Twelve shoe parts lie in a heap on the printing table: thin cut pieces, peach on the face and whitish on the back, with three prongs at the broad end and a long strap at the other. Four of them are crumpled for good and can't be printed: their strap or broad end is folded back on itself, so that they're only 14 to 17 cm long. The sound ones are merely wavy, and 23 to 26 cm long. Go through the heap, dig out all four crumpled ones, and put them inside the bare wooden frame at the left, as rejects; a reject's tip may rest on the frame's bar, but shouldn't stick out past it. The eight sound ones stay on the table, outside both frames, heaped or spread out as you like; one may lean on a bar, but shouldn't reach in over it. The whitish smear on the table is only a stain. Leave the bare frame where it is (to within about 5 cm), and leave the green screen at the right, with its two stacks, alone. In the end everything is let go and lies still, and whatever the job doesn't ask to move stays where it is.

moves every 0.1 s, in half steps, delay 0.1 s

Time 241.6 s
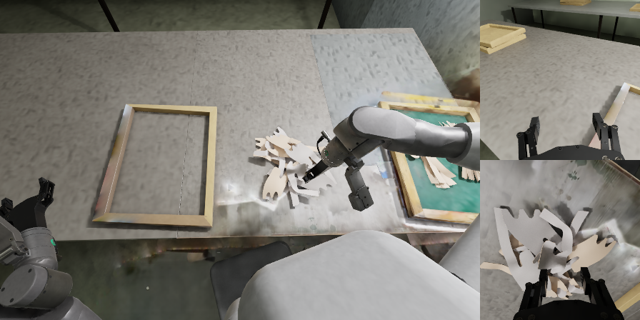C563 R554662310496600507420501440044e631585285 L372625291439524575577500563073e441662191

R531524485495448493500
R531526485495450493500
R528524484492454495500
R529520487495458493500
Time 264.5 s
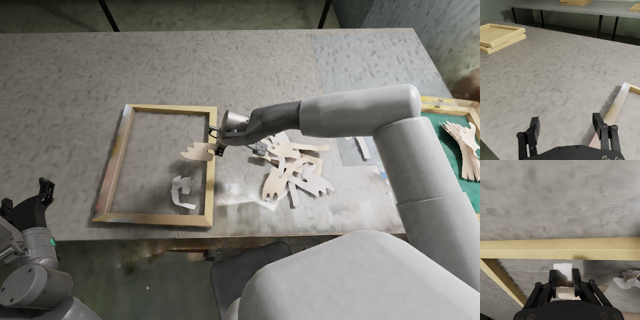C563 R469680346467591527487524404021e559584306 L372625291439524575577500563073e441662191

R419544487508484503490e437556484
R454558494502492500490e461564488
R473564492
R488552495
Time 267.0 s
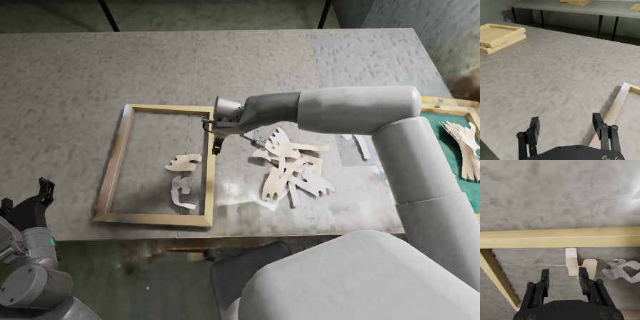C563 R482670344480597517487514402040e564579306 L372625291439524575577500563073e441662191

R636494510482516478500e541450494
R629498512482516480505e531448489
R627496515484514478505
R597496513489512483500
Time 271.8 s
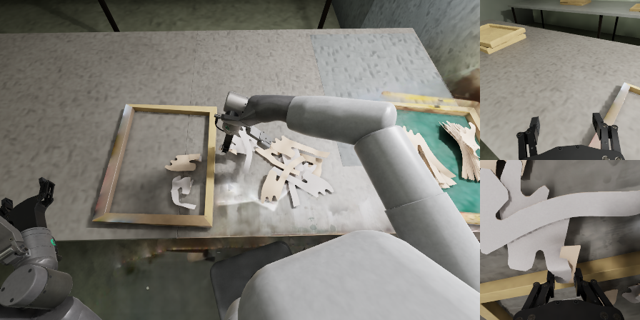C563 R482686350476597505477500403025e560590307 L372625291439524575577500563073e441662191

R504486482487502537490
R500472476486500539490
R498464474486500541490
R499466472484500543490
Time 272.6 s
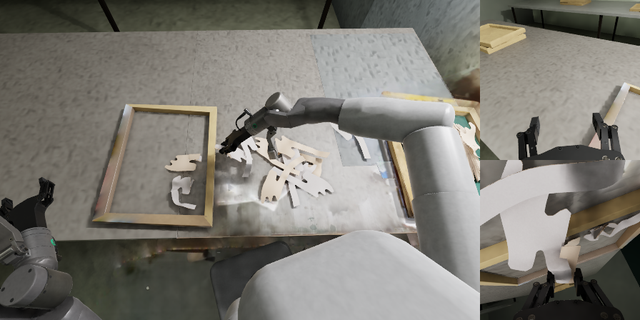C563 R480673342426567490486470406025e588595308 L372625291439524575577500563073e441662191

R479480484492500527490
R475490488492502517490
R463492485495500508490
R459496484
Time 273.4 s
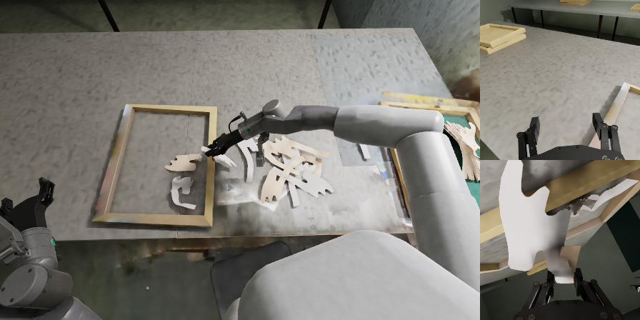C563 R468669337418555486491464407025e586599309 L372625291439524575577500563073e441662191

hold
hold
R496500498495508493490
R490498495489516487490
R477492486484524478490
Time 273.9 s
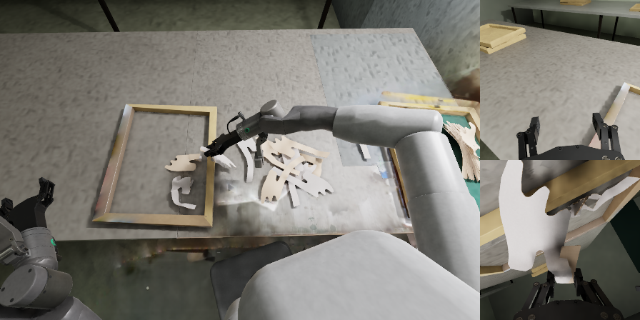C563 R468669337420559489483461410025e584598309 L372625291439524575577500563073e441662191

R468492479478530472490
R441498463478536472490
R424506455480542472490
R407516437480542474490
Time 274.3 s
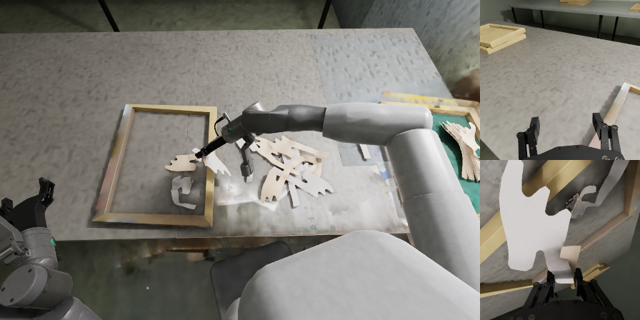C563 R458670332433574501449455427025e574598308 L372625291439524575577500563073e441662191

R399520437480542474490
R409530444484534478490
R424538455489528485490
R456550476495516491490e438542472
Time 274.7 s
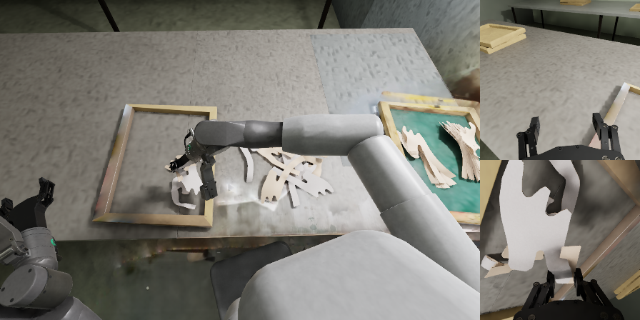C563 R440676322447584508425457449025e555602305 L372625291439524575577500563073e441662191

R474552482e466544479
R491546493
R495534493
R500520500500500500518
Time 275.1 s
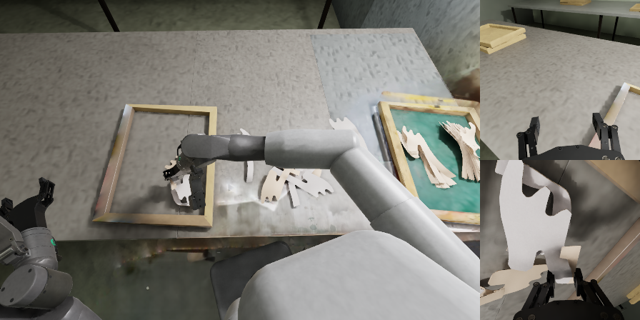C563 R437684320447585508424458450025e548607301 L372625291439524575577500563073e441662191

R502510500500500500518
R500502500500500500516
hold
hold
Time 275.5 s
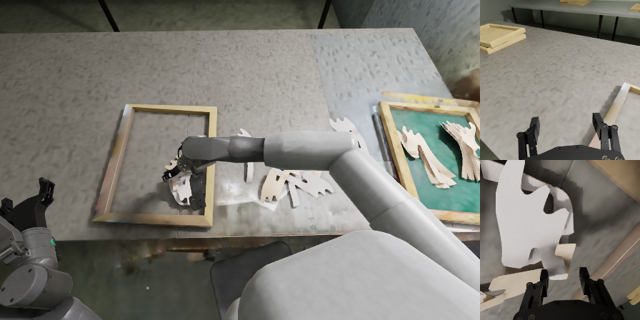C563 R437685320447585508424458451042e548608302 L372625291439524575577500563073e441662191

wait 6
R514480497
R528460497
R550446506502496498500
R565444512505492494500
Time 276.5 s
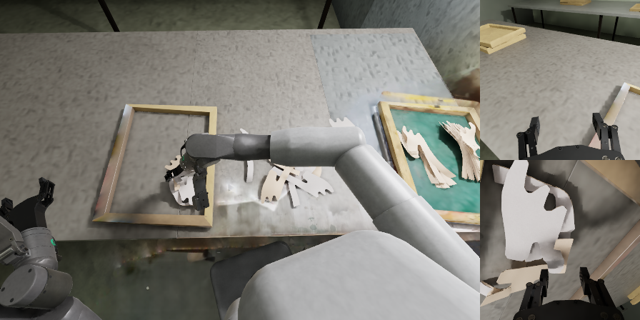C563 R443679319448585507424459449042e555604304 L372625291439524575577500563073e441662191

R592446522507490489500
R610446526507488487500
R622458531507486487500
R624470529505486486500e596478509
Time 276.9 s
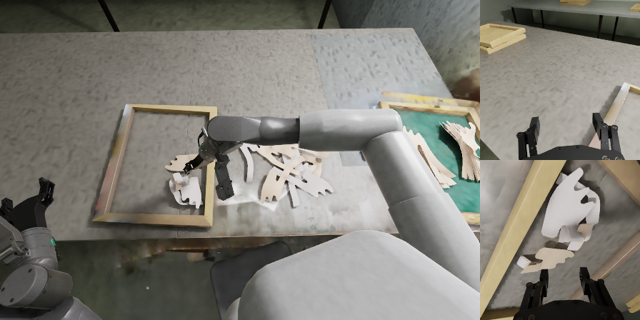C563 R464670324456589506426468441042e570597308 L372625291439524575577500563073e441662191

R628486526505486486500e596488503
R626492523503486488500
R629496522503486486500
R630498524503488486500
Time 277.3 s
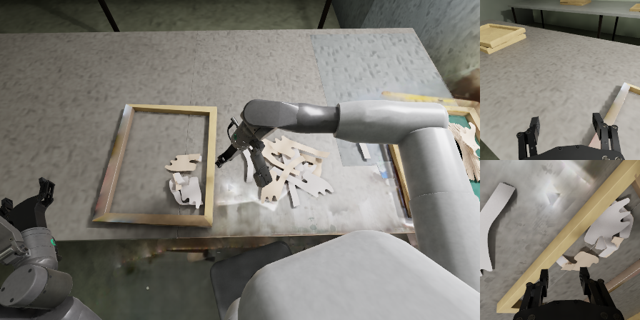C563 R490669328465594505430477433042e589594308 L372625291439524575577500563073e441662191

R630498524503486486500
R632498524503486486500
R631496522503488486500
R629498522503488486500
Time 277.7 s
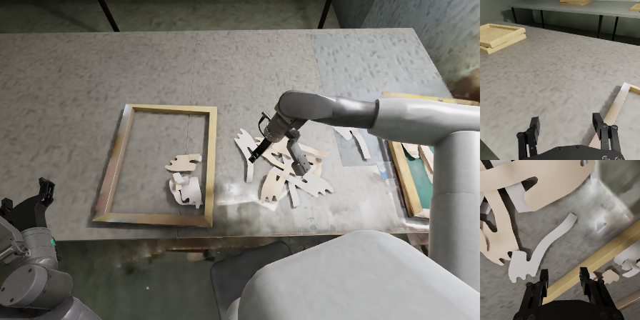C563 R517669333475597503435486425042e605591303 L372625291439524575577500563073e441662191

R629496522503486488500
R629496522503488488500
R629498520503488488500
R632496524505486486500
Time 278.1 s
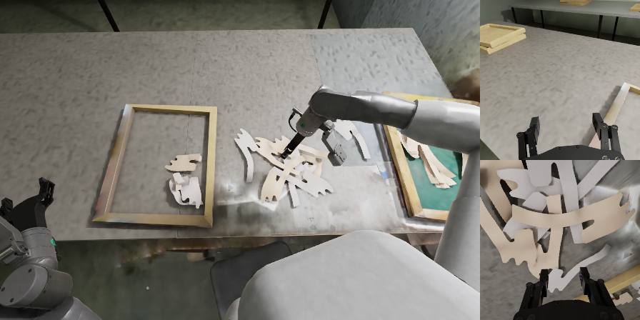C563 R543670337483598503443493418042e619588296 L372625291439524575577500563073e441662191

R627494521503488486500
R617494519503490486500e538464461
R587496514503494490500
R561494512503496494500
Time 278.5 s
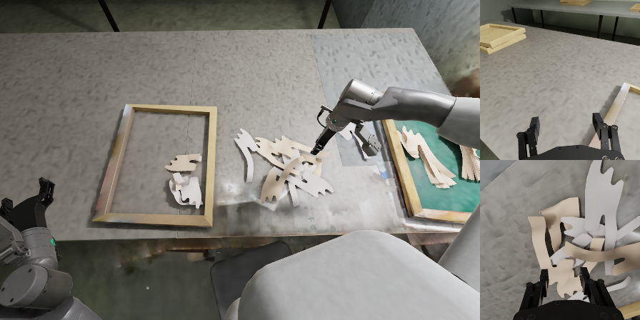C563 R566669341492600505450500414042e626580289 L372625291439524575577500563073e441662191

R530496507
R510498503
hold
hold
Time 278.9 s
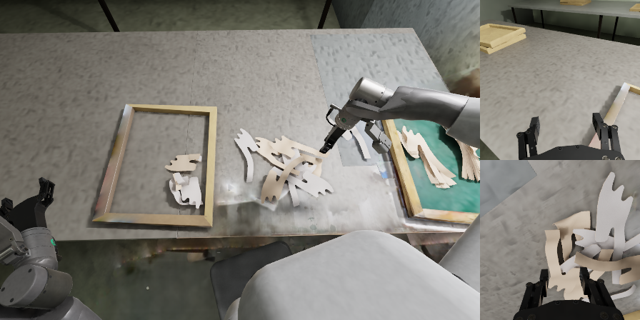C563 R570669342493600505451501413042e628579287 L372625291439524575577500563073e441662191

R494512503503500506488
R486524505507500515488
R484534501508500519483
R482538502510500519489
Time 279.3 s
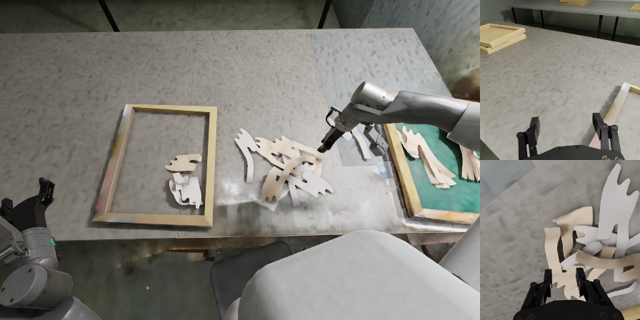C563 R568673343484598510451501413028e630582285 L372625291439524575577500563073e441662191

R482540502510500519484
R482540500510500521489
R484542501507500515491
R486546501503500508500
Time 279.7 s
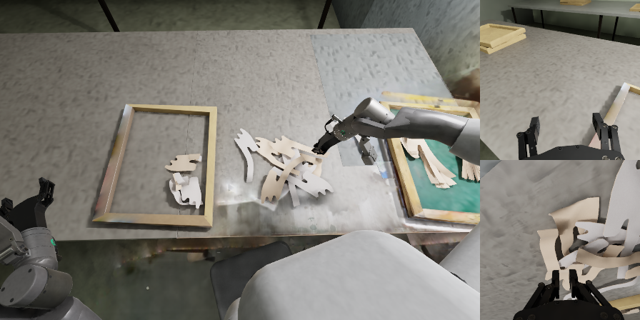C563 R564681344472594517451501413012e633586283 L372625291439524575577500563073e441662191

R486546505
R490548505
R490538503
R494532501
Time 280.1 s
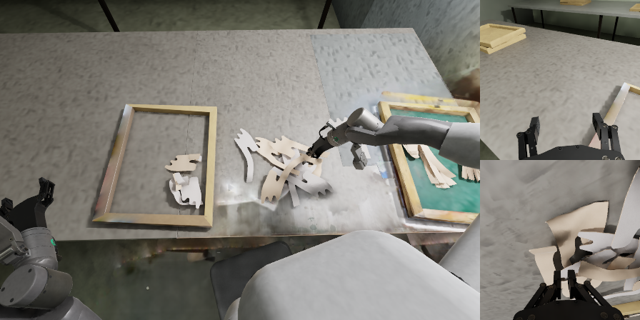C563 R561689345470594518451501413010e631588285 L372625291439524575577500563073e441662191

R496516500498500500523
R498506496498500500523
R496500496500500500540
R496500496500500500531
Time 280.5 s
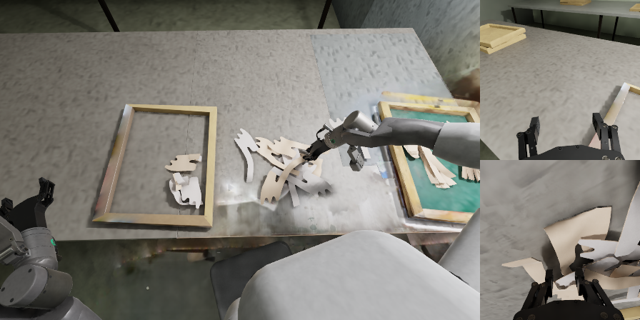C563 R560691345470594517451500413040e630589287 L372625291439524575577500563073e441662191

R496500496500500500520
R498500498500500500506
hold
hold
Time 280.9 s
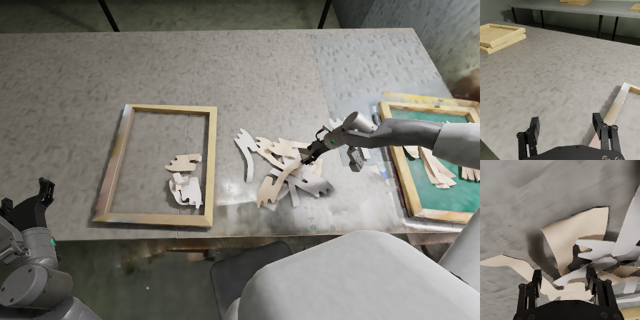C563 R560691345470594517451500413060e630589287 L372625291439524575577500563073e441662191

hold
R500500500500500500470
R500500500500500500470
R500500500500500500480
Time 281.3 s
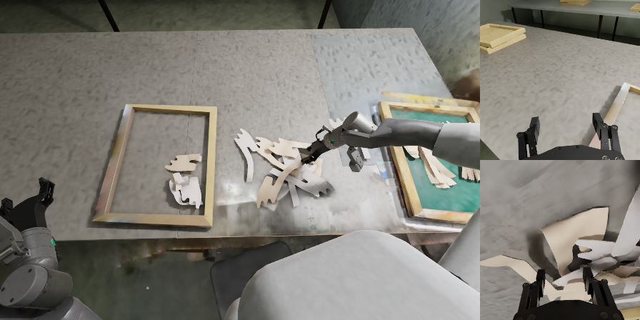C563 R560691345470594517451500413035e630589287 L372625291439524575577500563073e441662191

hold
hold
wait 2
R502508498511502493500
R505516494521502488500
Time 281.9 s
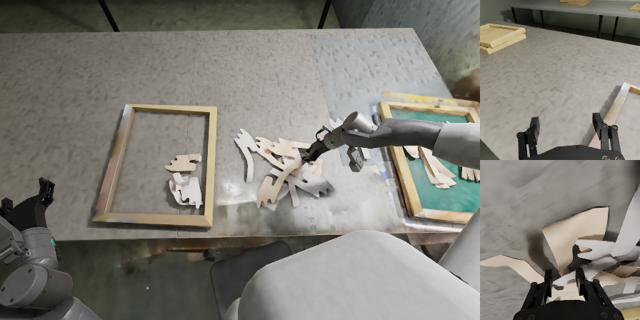C563 R561692346473594521450505414031e630589287 L372625291439524575577500563073e441662191

R497522490513498493500
R495522493
R498514500500500500469
R502508498498500498469
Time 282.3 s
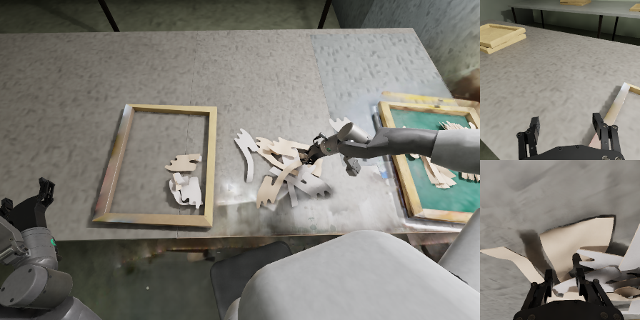C563 R559695345474593526451511414022e630590287 L372625291439524575577500563073e441662191

R504504498498500498479
R504504500500500500479
R504504498500500500480
R518502498
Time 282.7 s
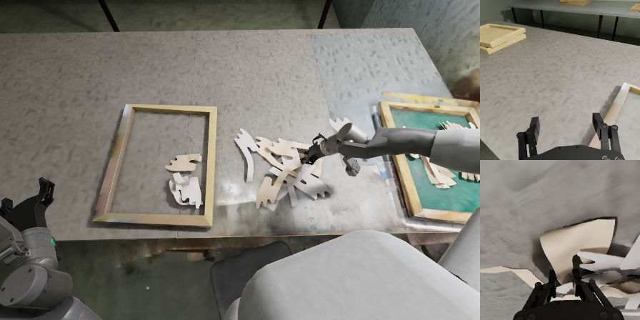C563 R559695345474593526451511414021e630590286 L372625291439524575577500563073e441662191

R533500495
R541500494
R539498493
R543496492
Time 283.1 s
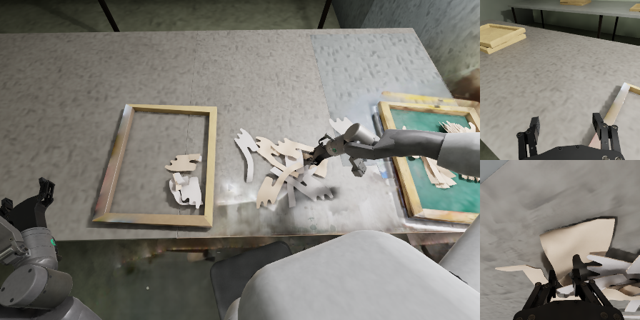C563 R566695344475593526451511413021e634590282 L372625291439524575577500563073e441662191

R547494488
R552494485
R550492482
R550492484
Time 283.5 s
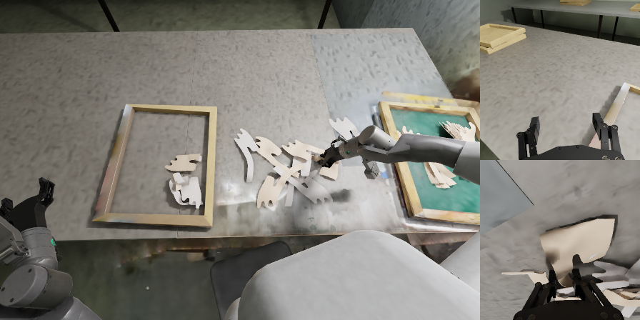C563 R577694340475593526451511413021e640591274 L372625291439524575577500563073e441662191

R550492484
R537482489
R523474494
R506478501
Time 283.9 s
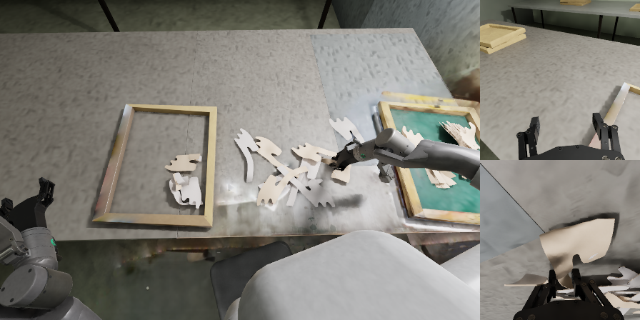C563 R585692337476594525451510413021e644593266 L372625291439524575577500563073e441662191

R500488504
R496494504
R498496504
R498496504
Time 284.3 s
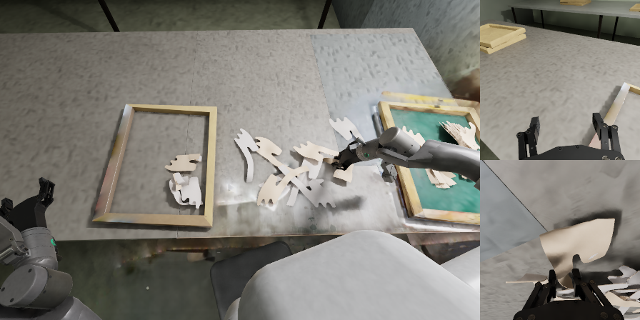C563 R586691337475594525451510414021e645593264 L372625291439524575577500563073e441662191

R498496504
R498496504
hold
hold
hold
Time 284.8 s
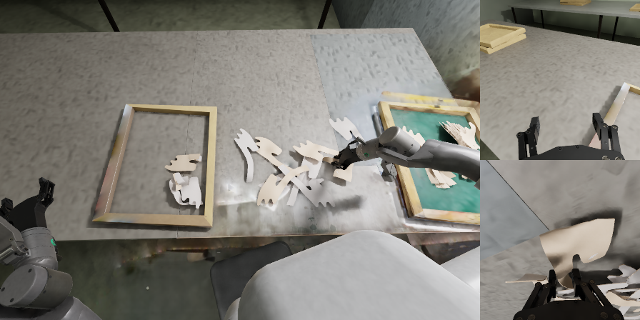C563 R585690338475593526451511414021e644593264 L372625291439524575577500563073e441662191

hold
R502494500506506482490
R504486500511510465490
R496480496514506461490
R500482496514506461490
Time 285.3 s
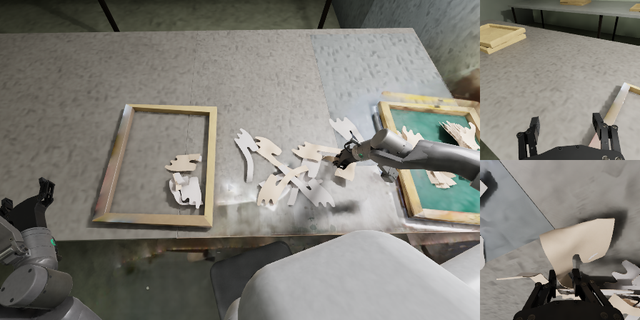C563 R587688339496594534449527418021e642592269 L372625291439524575577500563073e441662191

R505484490514506461490
R507482491514506459490
R515482487514506461490
R521480488515504463490
